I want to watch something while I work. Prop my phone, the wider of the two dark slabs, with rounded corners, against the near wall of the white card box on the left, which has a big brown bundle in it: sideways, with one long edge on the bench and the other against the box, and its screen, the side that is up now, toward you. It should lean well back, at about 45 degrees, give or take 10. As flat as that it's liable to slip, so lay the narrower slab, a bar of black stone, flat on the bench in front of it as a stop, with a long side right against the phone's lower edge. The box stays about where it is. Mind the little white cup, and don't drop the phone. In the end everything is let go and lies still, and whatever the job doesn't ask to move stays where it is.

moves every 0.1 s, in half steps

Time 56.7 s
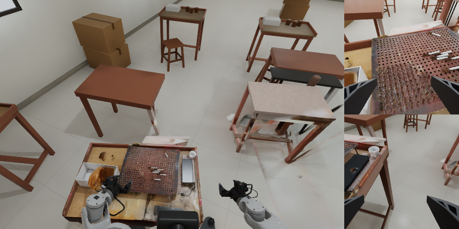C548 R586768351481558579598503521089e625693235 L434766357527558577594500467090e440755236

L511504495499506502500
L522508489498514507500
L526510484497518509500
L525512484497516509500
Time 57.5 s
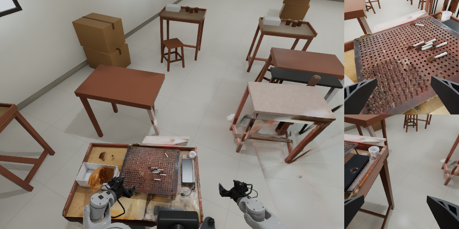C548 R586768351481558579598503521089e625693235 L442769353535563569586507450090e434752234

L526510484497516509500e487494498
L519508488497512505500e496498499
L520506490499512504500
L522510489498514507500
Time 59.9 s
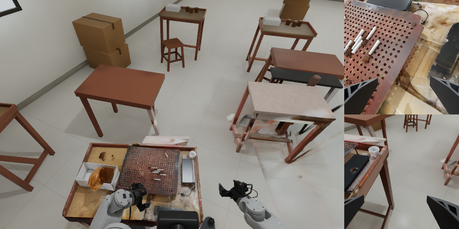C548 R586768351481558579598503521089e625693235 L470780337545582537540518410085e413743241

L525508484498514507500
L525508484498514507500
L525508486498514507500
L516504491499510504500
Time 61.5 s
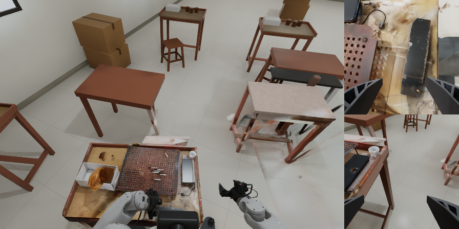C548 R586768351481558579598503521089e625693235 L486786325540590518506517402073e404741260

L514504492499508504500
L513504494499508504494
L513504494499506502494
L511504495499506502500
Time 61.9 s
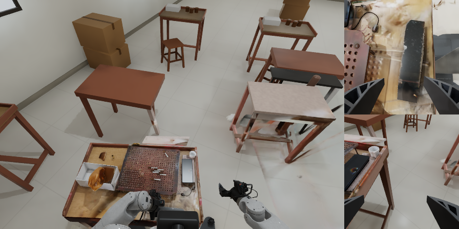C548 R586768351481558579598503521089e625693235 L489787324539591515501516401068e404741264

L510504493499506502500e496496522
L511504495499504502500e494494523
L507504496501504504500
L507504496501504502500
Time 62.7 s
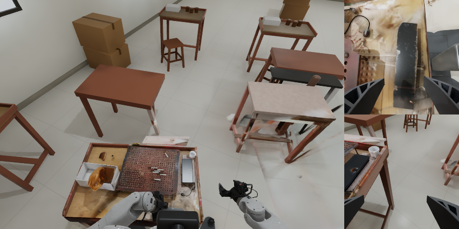C548 R586768351481558579598503521089e625693235 L492789321536592512494515401068e404741270

L509504495499506502500
L509504495e497494520
L510502497500504500500e496494520
L505502496501504502500
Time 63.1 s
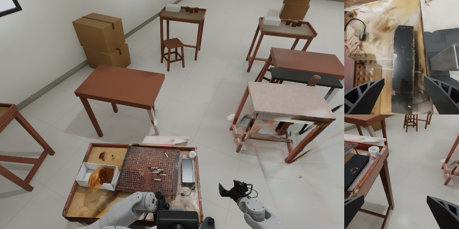C548 R586768351481558579598503521089e625693235 L494789320536593510491514401068e404741272

hold
hold
hold
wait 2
L506512500498502501500
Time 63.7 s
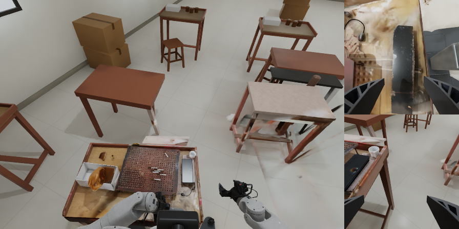C548 R586768351481558579598503521089e625693235 L494790320535593510490514401068e405741273

L511522501
L513522502
L513520502502502499500
L513518502
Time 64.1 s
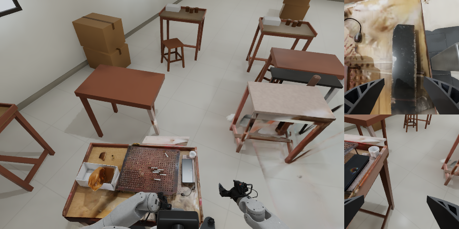C548 R586768351481558579598503521089e625693235 L496794321535593510489514402068e406743274

L510518499500504500500
L508516500
L507512502
L507510502
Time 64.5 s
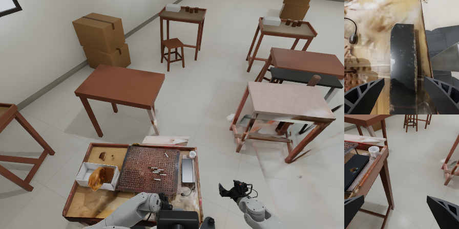C548 R586768351481558579598503521089e625693235 L498797321535593509488514402068e408744274

L506510500
L506510500
L506510500
L506510498
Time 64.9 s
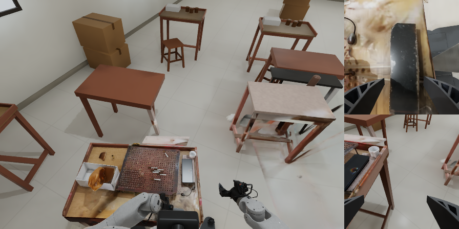C548 R586768351481558579598503521089e625693235 L499799321535593509488514402068e409745274

L506510498
L506508498
L504508499
L504510499
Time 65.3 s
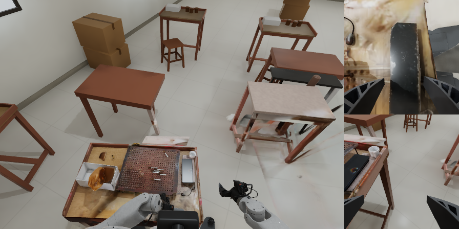C548 R586768351481558579598503521089e625693235 L499801322535593509488514402068e410746273

L504512499
L505510496
L506510498
L506510498
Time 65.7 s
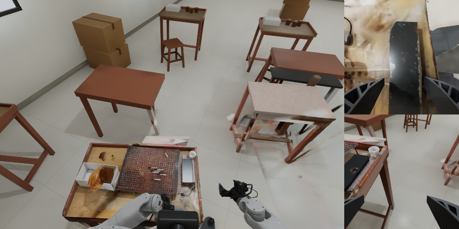C548 R586768351481558579598503521089e625693235 L500802322535593509488514402068e411746273

L504510499
L503506497499502498460
L503502497500502500460
L499500498498500501460
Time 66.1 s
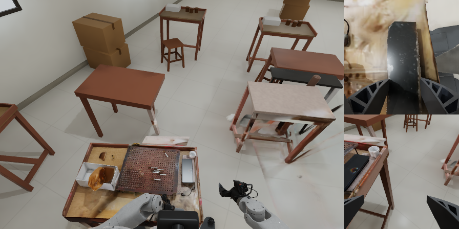C548 R586768351481558579598503521089e625693235 L501803321535593509487514402048e411747273

L500500500500500500460
L500500500500500500460
L500500500500500500460
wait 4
L479474500
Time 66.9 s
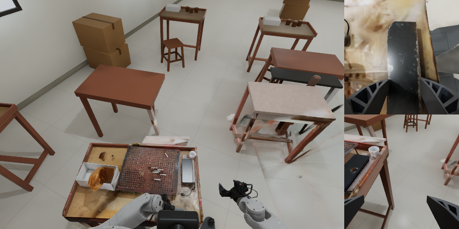C548 R586768351481558579598503521089e625693235 L500803321535593508487513402048e410746273

L456448498
L454456505
L463482503
L471494500
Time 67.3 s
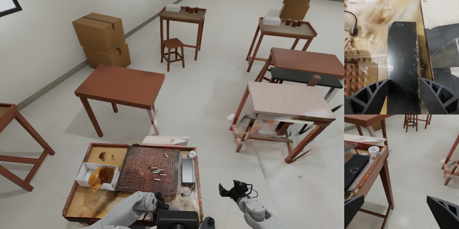C548 R586768351481558579598503521089e625693235 L492797321535593508487513402048e404741271

L471494500
L471494500
L471494500
L471492500
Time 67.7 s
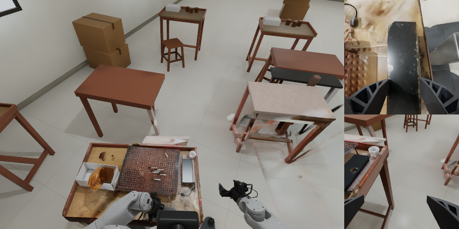C548 R586768351481558579598503521089e625693235 L486796321535593508487513402048e400737268

L479494500
L479496500
L475498499
L469498501
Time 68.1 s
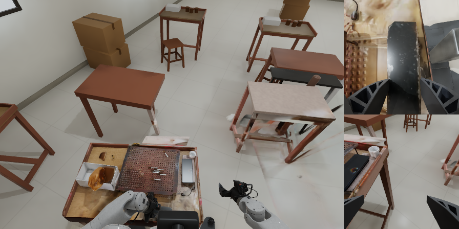C548 R586768351481558579598503521089e625693235 L481795321535593508487514402048e397733265

L470500498
L471498500
L470498498
L469500501
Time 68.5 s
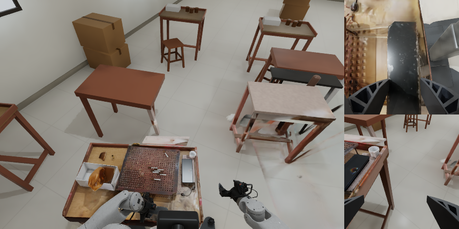C548 R586768351481558579598503521089e625693235 L475795321535593508487514402048e394728262

L475500499
L473500500
L470500498
L468500499
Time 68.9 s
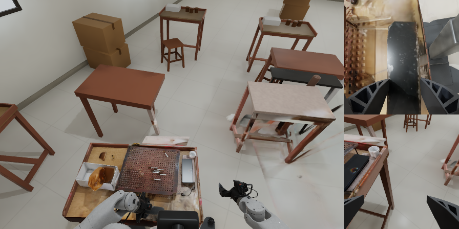C548 R586768351481558579598503521089e625693235 L470795321536593508487514402048e391724260

L468502499
L468502499
L468502499
L470500498
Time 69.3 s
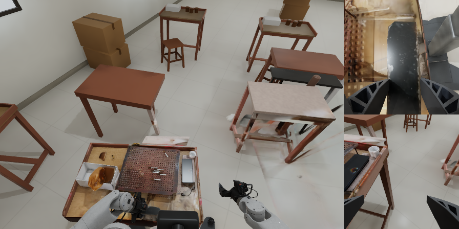C548 R586768351481558579598503521089e625693235 L464795321536593508487514402048e389719257

L472500498
L472500498
L470502498
L470502498
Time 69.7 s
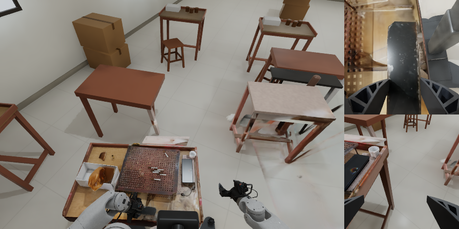C548 R586768351481558579598503521089e625693235 L458795321535593509487514402048e388715254

L470502498
L470500498
L470500498
L470500498
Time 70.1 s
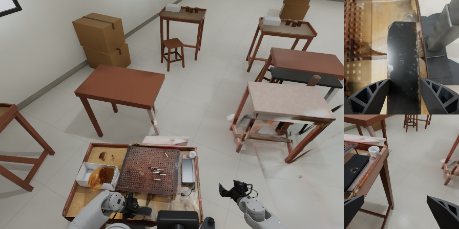C548 R586768351481558579598503521089e625693235 L452795321535593508486514402048e388714250

L475500499
L475500499
L473500500
L469502501
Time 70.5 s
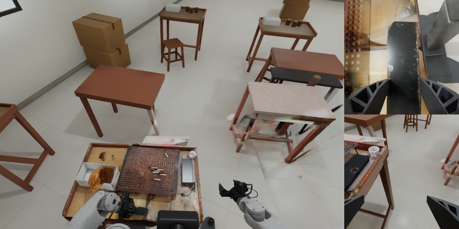C548 R586768351481558579598503521089e625693235 L447795321535593508486514402048e389713247

L469500501
L469500501
L471500500
L471500500
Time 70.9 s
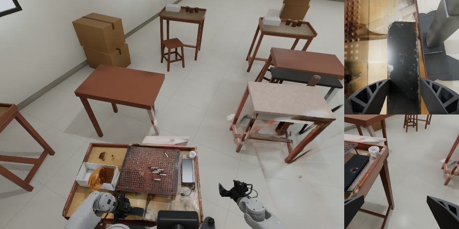C548 R586768351481558579598503521089e625693235 L441795321535593508486514402048e390714244

L473500502
L473500502
L471500502
L471498502
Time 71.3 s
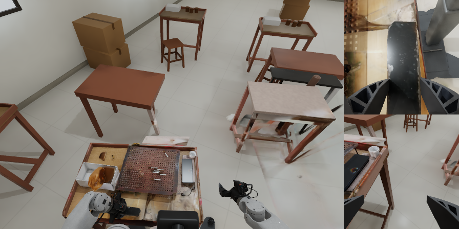C548 R586768351481558579598503521089e625693235 L435795321535593508486514402048e391714242

L471498500
L471500500
L469500501
L470498503
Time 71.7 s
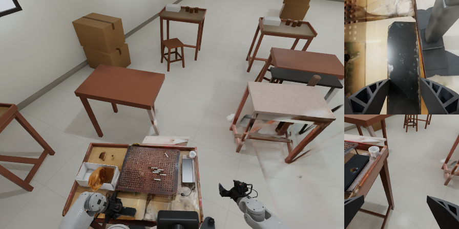C548 R586768351481558579598503521089e625693235 L429795321535593508486514402048e392714240

L473498502
L475500501e496486499
L473500502e494482500
L469500501
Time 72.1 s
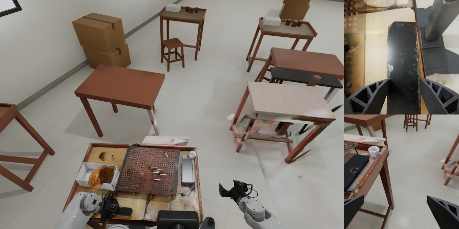C548 R586768351481558579598503521089e625693235 L424795321535593508487514402048e391712240

L469498501
L471498500
L471498502
L471500502
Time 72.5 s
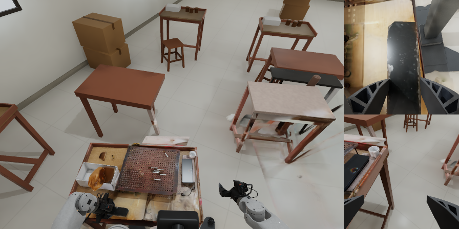C548 R586768351481558579598503521089e625693235 L418795321535593508486514402048e391711239

L473500502
L473498502e493484504
L472498504e492482507
L468500503
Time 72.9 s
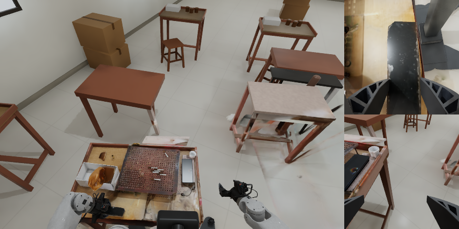C548 R586768351481558579598503521089e625693235 L412795321535593508487514402048e390710240

L470500503
L470498505
L470498505
L470498505
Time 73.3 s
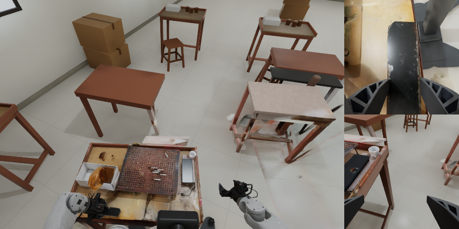C548 R586768351481558579598503521089e625693235 L406796320535593508487513402048e390709241

L475498505
L474498510e493484511
L472498510e491482513
L468498505
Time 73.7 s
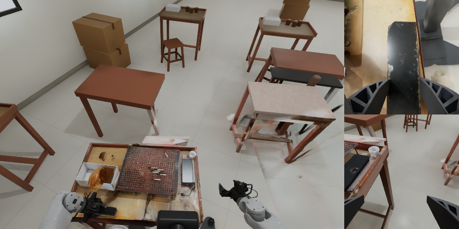C548 R586768351481558579598503521089e625693235 L400796321535593508487514402048e389707243

L470500505
L471500507
L471498509
L473498508
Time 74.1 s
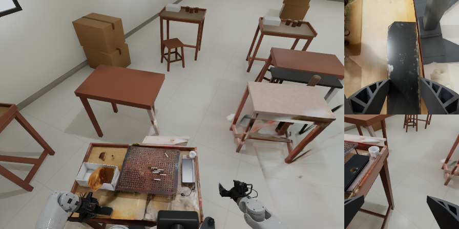C548 R586768351481558579598503521089e625693235 L394796322535593508487513402048e388706244

L475500507
L475500507
L474500510
L474500512
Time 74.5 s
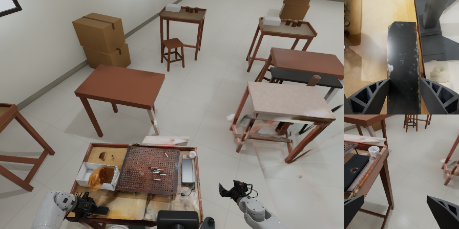C548 R586768351481558579598503521089e625693235 L389796323535593508487513402048e387706247

L474500510
L474500510
L476500511e493486519
L478500511
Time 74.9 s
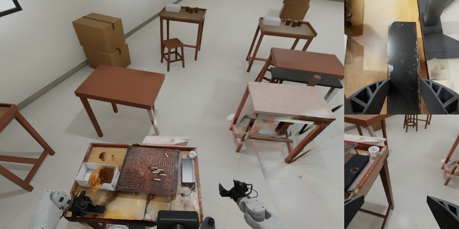C548 R586768351481558579598503521089e625693235 L384797324535593509487514402048e386704250

L481500506
L482502503
L489500505
L493500511
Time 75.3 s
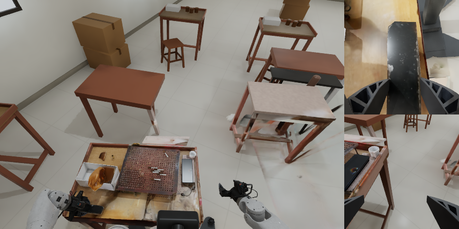C548 R586768351481558579598503521089e625693235 L380797324535593508487513402048e385703253

L496502516
L496502516
L496502514
L495502512
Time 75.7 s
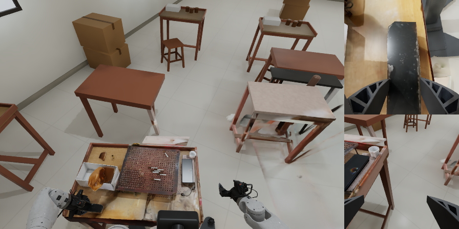C548 R586768351481558579598503521089e625693235 L379798326535593508487513402048e384702256

L495502512
L496502514
L496502514
L495502512
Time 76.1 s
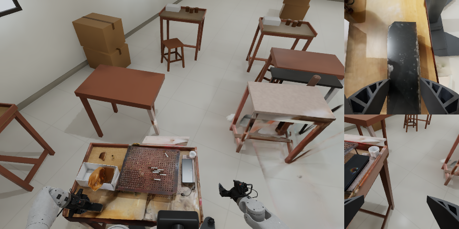C548 R586768351481558579598503521089e625693235 L378799328535593508487513402048e384700259

L495502512
L495502512
L496500514
L495500512
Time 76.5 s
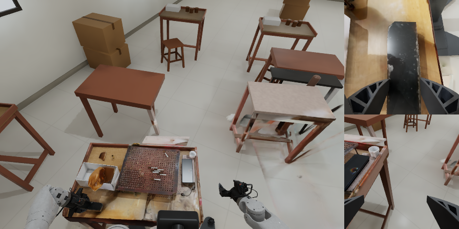C548 R586768351481558579598503521089e625693235 L377800329535593508487513402048e383699262

L495502512
L498500509
L500498506
L502498506
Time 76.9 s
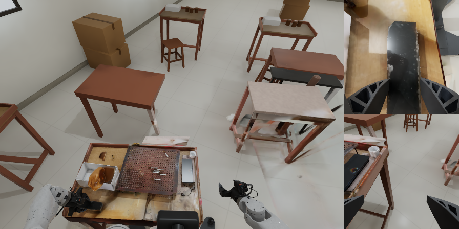C548 R586768351481558579598503521089e625693235 L377800330535593508487513402048e383697264

L502498506
L501498504
L501498504
L501498504
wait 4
L501500504
L502502508
L500504508
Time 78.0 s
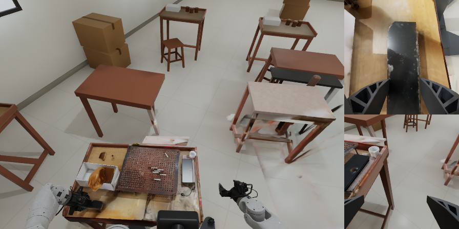C548 R586768351481558579598503521089e625693235 L377800332536593509487514402048e383697265

L499504504
L499504504
L501506504
L501508504
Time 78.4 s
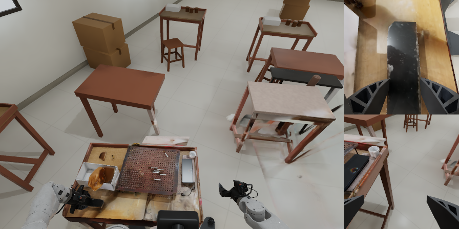C548 R586768351481558579598503521089e625693235 L378800334536593509487515402048e383695269

L501508502
L498508501
L498508501
L500508500
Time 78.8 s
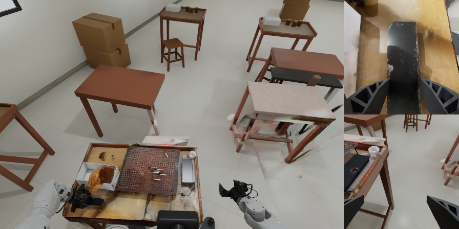C548 R586768351481558579598503521089e625693235 L378801336536593509487515402048e383692273

L499510498
L498512494
L498514492
L498514492
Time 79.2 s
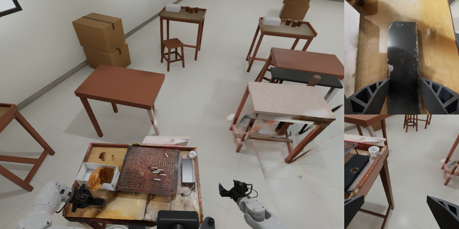C548 R586768351481558579598503521089e625693235 L378803336536593509487515402048e384691276

L498508492496502501522
L500500500500500500522
L500500500500500500518
hold
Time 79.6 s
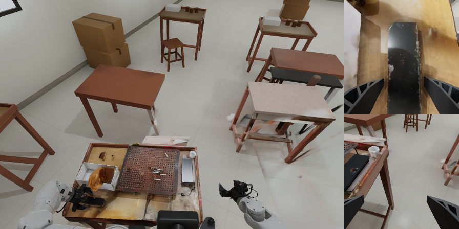C548 R586768351481558579598503521089e625693235 L378803337536593510487515402069e384691277

hold
L499502496
L499502496
L499502496498500501460
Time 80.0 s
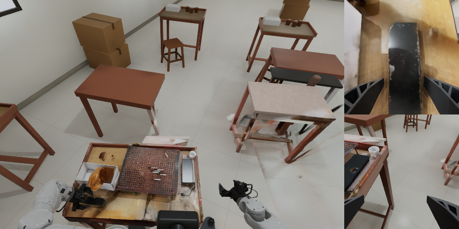C548 R586768351481558579598503521089e625693235 L379803337536593509486515402062e384691277

L499502496498500501460
L499502496500500500460
L498502499500500500460
L498502499500500500460
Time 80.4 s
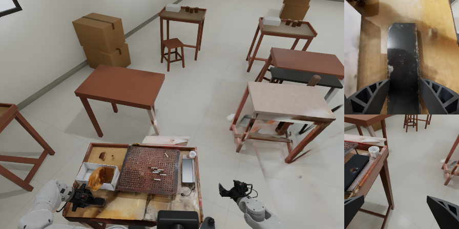C548 R586768351481558579598503521089e625693235 L379803337536593509486515402048e384691277

L498502499500500500460
L498500494
L497498490
L499500488
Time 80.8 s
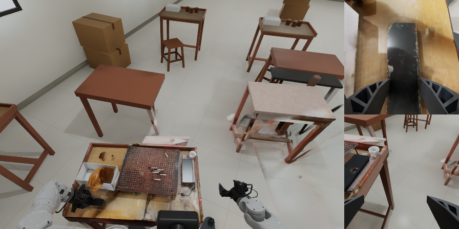C548 R586768351481558579598503521089e625693235 L378803336536593509486515402048e384691276

L500502492
L501502496
L501502496498500501522
L501502496498500501522
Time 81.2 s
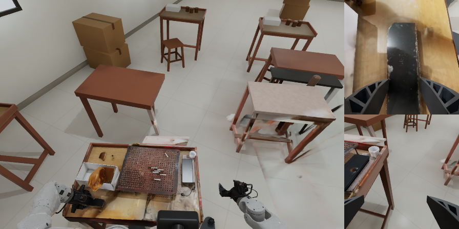C548 R586768351481558579598503521089e625693235 L378803335536593509486515402058e384692274

L501502498500500500519
hold
hold
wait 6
L500476494
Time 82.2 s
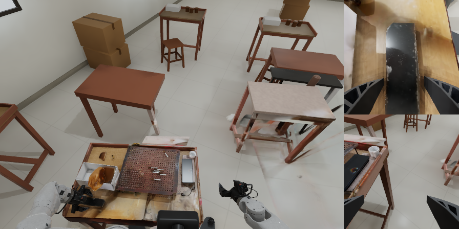C548 R586768351481558579598503521089e625693235 L378803333535593508486514402069e384693272

L500452487
L505458496506498498500
L506478492508498498500
L506492477
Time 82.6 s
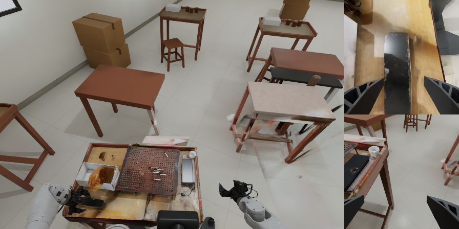C548 R586768351481558579598503521089e625693235 L378797330535593509485515402069e384701259

L504494472
L504494470
L504494470
L502496470500500500500
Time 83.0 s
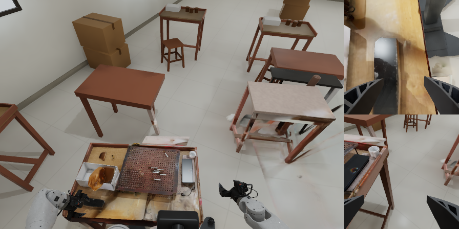C548 R586768351481558579598503521089e625693235 L379795325536593509486515402069e386705251

L501496475
L511496482501504502500
L523494487501506502500
L528494488501506502500
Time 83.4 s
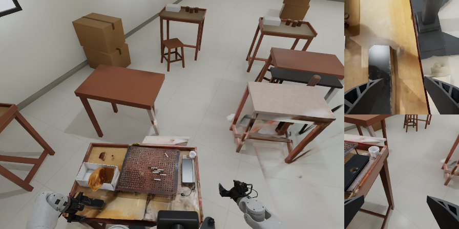C548 R586768351481558579598503521089e625693235 L382795321535593509483516403069e387706246

L525494486501506502500e503490480
L525494486501506502500e503486482
L525496484501506502500
L526496484501506502500
